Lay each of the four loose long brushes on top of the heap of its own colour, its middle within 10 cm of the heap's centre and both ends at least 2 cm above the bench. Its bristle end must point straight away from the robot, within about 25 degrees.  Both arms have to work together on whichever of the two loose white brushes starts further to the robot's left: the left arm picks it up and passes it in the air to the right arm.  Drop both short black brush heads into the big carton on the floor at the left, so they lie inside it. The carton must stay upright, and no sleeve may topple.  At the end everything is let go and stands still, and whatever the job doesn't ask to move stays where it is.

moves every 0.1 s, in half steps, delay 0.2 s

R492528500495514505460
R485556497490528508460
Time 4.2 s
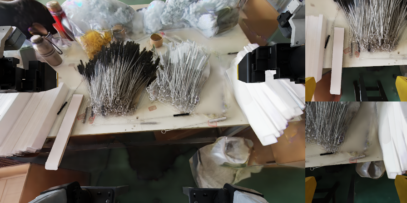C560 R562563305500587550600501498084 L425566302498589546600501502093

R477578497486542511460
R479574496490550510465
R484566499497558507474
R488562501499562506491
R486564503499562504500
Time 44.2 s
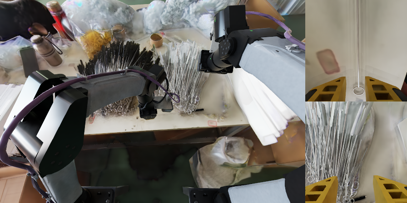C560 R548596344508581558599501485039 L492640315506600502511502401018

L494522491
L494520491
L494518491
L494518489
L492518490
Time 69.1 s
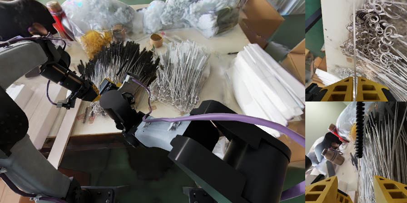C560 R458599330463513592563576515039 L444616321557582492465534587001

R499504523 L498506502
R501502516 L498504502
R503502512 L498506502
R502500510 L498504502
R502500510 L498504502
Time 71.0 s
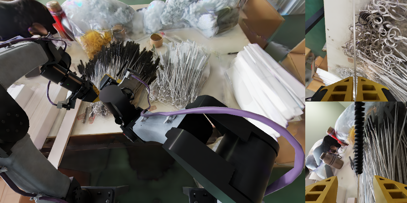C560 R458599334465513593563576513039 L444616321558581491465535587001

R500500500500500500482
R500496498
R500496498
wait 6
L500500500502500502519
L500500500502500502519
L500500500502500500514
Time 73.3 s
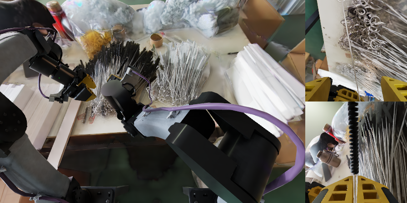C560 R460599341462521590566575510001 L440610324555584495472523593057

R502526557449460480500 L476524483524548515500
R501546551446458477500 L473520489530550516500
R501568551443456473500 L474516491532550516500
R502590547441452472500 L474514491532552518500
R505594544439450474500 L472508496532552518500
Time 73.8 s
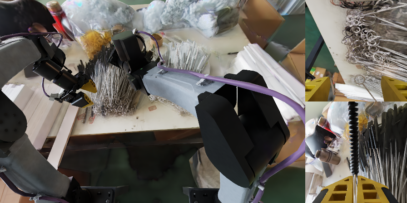C560 R462590361449538577567573508001 L438616320548587490498513599057

R508600539444452479500 L472508496532552518500
R511606534447456483500 L474508495530552518500
R509602504456466485500 L479504496524540515500
R504614481463476488500 L479504498524540515500
R503620465469484488500 L477506499526544515500
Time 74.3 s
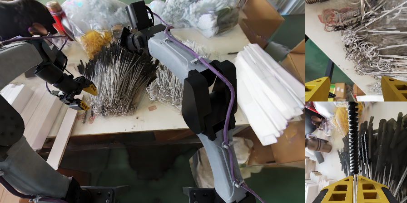C560 R464596378438556555571570510001 L434620318540591491526499597057

R499592476480490492500 L476508495526550517500
R498578482484492493500 L475508497527554519500
R495558487489494496500 L475508499527556519500
R496550489491496496500 L475508499527558519500
R496550489491496496500 L475508499525558519500
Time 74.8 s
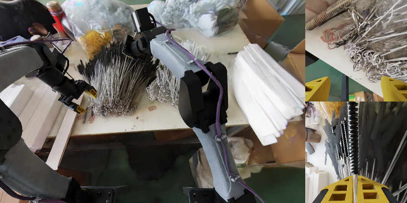C560 R465605375437562546573568507001 L431623317532594491550491586057

R494542491491496498500 L476508501525558521500
R497536495493496497500 L476508501525558521500
R497530497493498497500 L476508503523560522500
R497518497 L474508503523560520500
R500504498 L475508505521560520500
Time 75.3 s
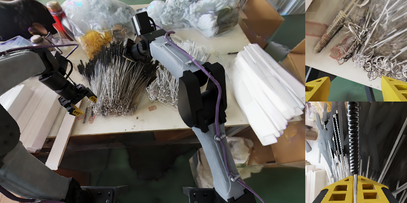C560 R465611374437565543574567506001 L428627315522597492576488564057

R502492500 L474508503519560521500
R502490500 L475506505519560522500
R500490498 L477504505519558521500
R500490498 L477504507517554521500
R500490500 L479500509514546517500
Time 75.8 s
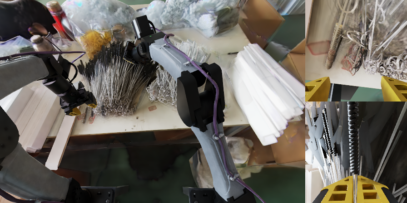C560 R465613374438566542574567505001 L425631314513599493593491534057

R500490502 L479500509514544517500
R500492502 L479502507512544518500
R500496500 L481500506512540516500
L484496510511528514500
L488490511510518510500
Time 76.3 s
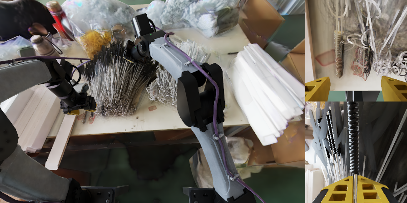C560 R465611374438565543574567505001 L422634313505600493599496509057

L490488510510512510500
L491488508510508508500
L493488508510506508500
L493488508508504507500
L495488507507504505500
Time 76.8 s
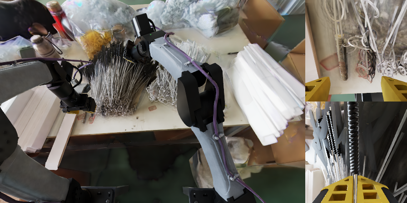C560 R465611374438565543574567505001 L421634314502600495600498503057

L495494507
L497498503
hold
R500496502
R500494502
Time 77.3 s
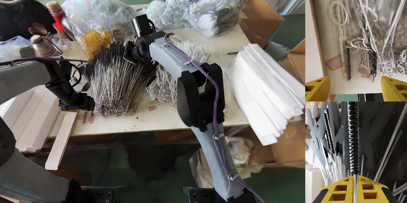C560 R465612374438566542574567505001 L420632315500600498600500501057

R500494502
R500494502
R500494502
R500494502
R498494500
R498494500
R498494500
R500496502
R500494502
R500496502
R500496502
R500496502
R498496500
R498496500502500502514 L502520500
R500496502502500502514 L500542500
R512470491503504493511 L500552500
R522444481505506487500 L499552506
R524440478505506485500 L498544511
R532426460509510474526 L498544509
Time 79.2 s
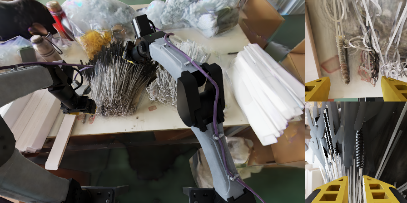C560 R465611374438567542575566504013 L421636314500600499600500501057

R535428445512514463526 L499546504
R537440427513516454515 L500542500
R537448416511518448500 L500538500
R542462421512518450500 L500530500
R547476433510520453500 L500528500494498499500
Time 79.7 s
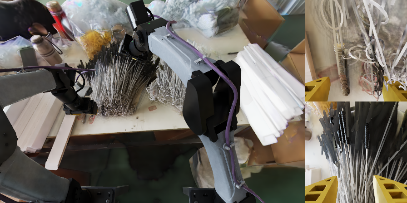C560 R469597364452572550584553504040 L420640315499600501600501501057

R549488444507520458500 L502526498494498499500
R544496466505516466500 L501526496494498499500
R538498469504514471500 L501520496
R536496470504512472500 L500512498
R534494466503512475500 L500504500
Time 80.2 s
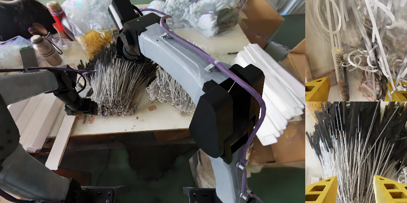C560 R472592355470576557593537500040 L420643315500600499600500501057

R530486467503510477500
R528486469504510479500
R529488471504510481500
R529490471504510481500
R528492469502510481500
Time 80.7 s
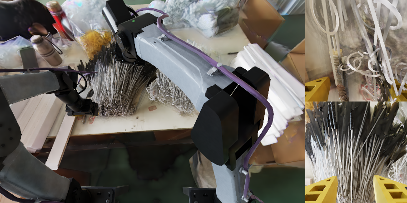C560 R474591351478577560596529497040 L420643315500600499600500501057

R526492476503508485500
R522494481501508487500
R521496485500506490500
R520496488500506490500
R518496488500506490500
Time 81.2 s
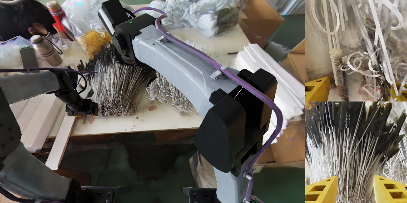C560 R475590349482577561597525497040 L420643315500600499600500501057

R518496488500506492500
R514494489501504494500
R510494492
R507498494
R503504497
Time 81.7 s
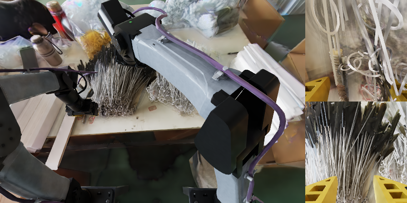C560 R477589348486577562597522495040 L420643315500600499600500501057

R500508498
R498508500
R498506500
R498504500
R498504500
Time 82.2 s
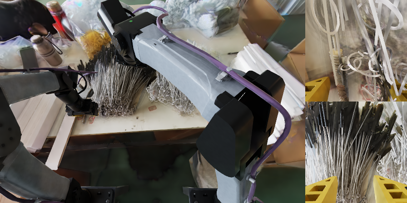C560 R477589348487578562598521494040 L420643315500600499600500501057

hold
R497502503
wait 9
L500500500498500500469
L500500500498500500469
L500500500500500500483
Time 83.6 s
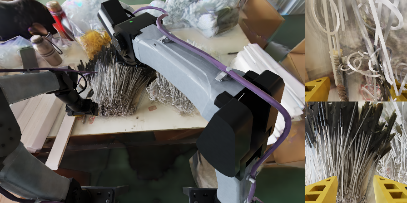C560 R477590347487578562598521494040 L420643315500600499600500501044

hold
hold
hold
L502500500500500500473
L502500500500500500473
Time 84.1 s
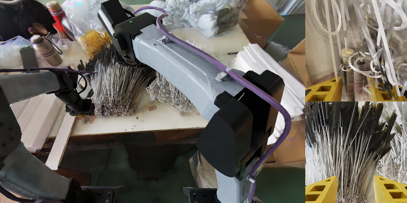C560 R477590347487578562598521494040 L420643315499600499600501501027

L500500500500500500482
L500500500500500500482
L500500500500500500483
L499474496502498500490
L496448493504496499490
L493404485506492501490
L490362484513488501490
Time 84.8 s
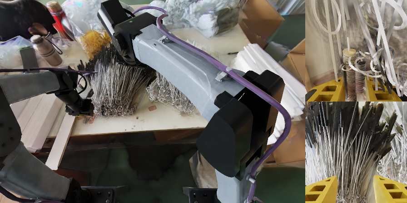C560 R477589348487577562598521494040 L420643314499600497600501501019

L489336486517484503490
L487334478516482501490
L485344466510482500490
L484354456506480499490
L492398461502486498490
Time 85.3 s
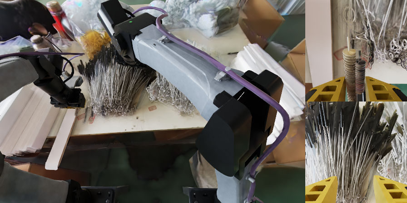C560 R477590348487578562598521494040 L419617314497600508600502508019

L495440466500490498490
L498474472497494497490
L496484480
L494484489
L494482493506496499490
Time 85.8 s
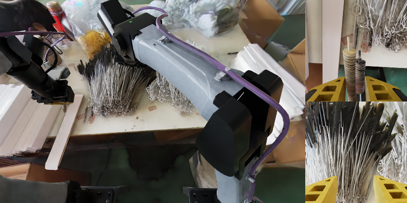C560 R477590348487578562598521494040 L419606310497600506599502512019

L495482497506496499490
L500484500506498499490
L502490502
L503494503
L503498503
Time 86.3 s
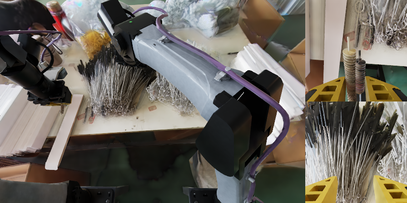C560 R477590348487578562598521494040 L417604309497600507599502514019

L503498503
hold
hold
hold
hold
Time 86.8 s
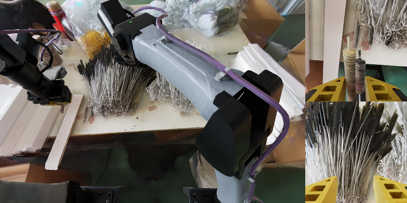C560 R477590348487578562598521494040 L418604309498600508599501514019

hold
L494500501
L480500500500494500490
L457500499500486500490
L432502496500478500490
L410506491498472500490
L390512483496466499490
L373520472493460497490
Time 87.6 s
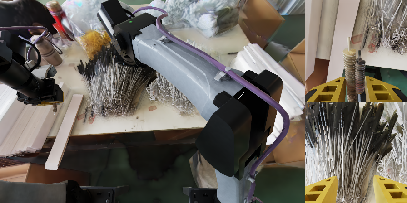C560 R477590348487578562598521494040 L405601308496599512596501530019

L360526456491456496490
L349526436491454496490
L345526419493452495490
L343526399493450495490
L349530377492450493490
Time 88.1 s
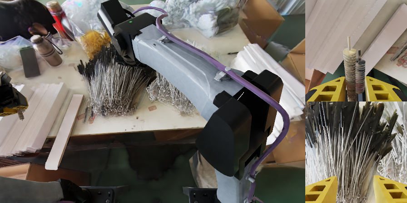C560 R477590348487578562598521494040 L377601298492599510580501561019

L357532359492450493490
L370534342494450491490
L388536330494450491490
L405538322496452491490
L427540321496454491490
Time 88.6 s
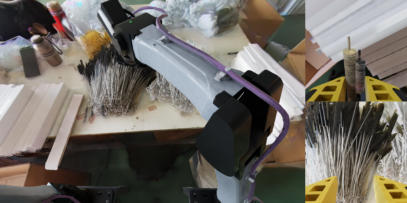C560 R477590348487578562598521494040 L346602266488599505545501589019

L444540324498458490490
L462540334498462490490
L476540348500468490490
L488540368500474490490
L497540392500480490490
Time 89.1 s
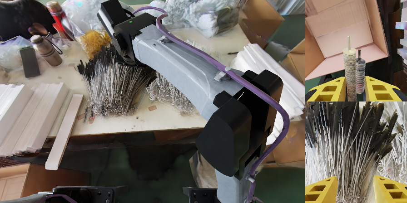C560 R477590348487578562598521494040 L334604228487599500509501600018

L502538422502488489490
L503536454502496489490
L498534482502502489490
L500534498502506489490
L499534504502508489490
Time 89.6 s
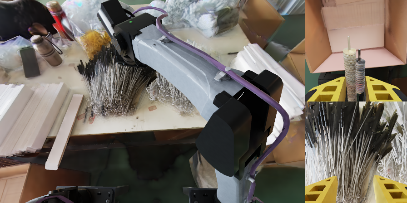C560 R477590348487578562598521494040 L334605211487599498494501600018

L499536504502508489490
L499534504502508489490
L499534504502508489490
L501530504502506491490
L501518504501504496490
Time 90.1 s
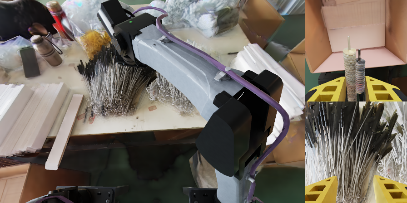C560 R477590348487578562598521494040 L334607211489599498495501600018

L501506504
L501504504
L501504504
L502502502
hold
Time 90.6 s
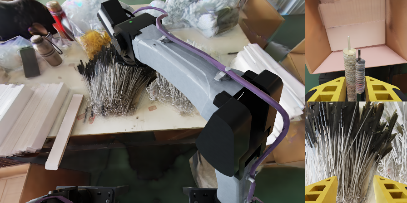C560 R477590348487578562598521494040 L334609211491600499497501600018

L502502500500500500533
L500500500500500500533
L498498500500500500526
hold
hold
hold
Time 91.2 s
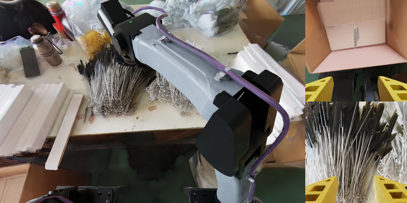C560 R477590348487578562598521494040 L334609211492600499497501600050

hold
hold
hold
hold
hold
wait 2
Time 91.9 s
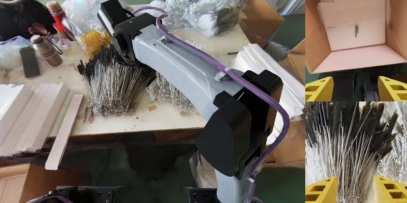C560 R477590348487578562598521494040 L334609211492600499497501600050

hold
L502504500
hold
hold
hold
hold
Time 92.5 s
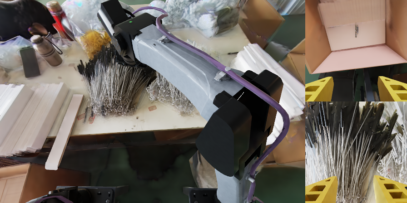C560 R477590348487578562598521494040 L334609211492600499497501600050

hold
hold
hold
hold
hold
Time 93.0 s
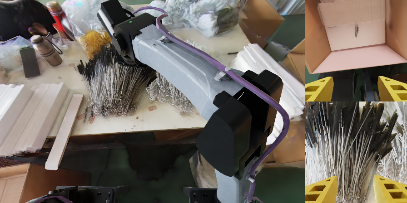C560 R477590348487578562598521494040 L334609211492600499497501600050

hold
hold
hold
hold
hold
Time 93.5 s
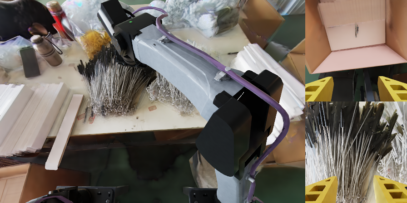C560 R477590348487578562598521494040 L334609211492600499497501600050

done
